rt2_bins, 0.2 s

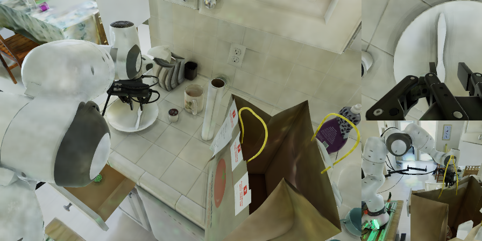R 595 217 80, -1 0 -100, -48 87 0, 35. Camera 138 -263 756, 55 33 -76, 52 -85 1

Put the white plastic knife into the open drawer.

0 128 127 114 128 128 127 151
